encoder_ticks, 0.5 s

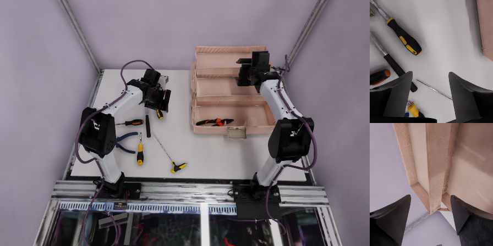R joints 5 99 88 -26 4 92, 505 -232 263, 81 1 -59, -59 -1 -81, 66. L joints -21 103 82 -41 7 -8, 377 135 128, 41 -27 -87, -31 -94 14, 62. Camera -205 -8 944, 52 2 -85, 3 -100 -1
2108,3174,3053,1747,2092,3098,66,1808,3217,2980,1581,2127,1962,62

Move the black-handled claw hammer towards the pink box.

2108,3174,3053,1747,2092,3098,66,1882,3300,3074,1500,2041,1881,62
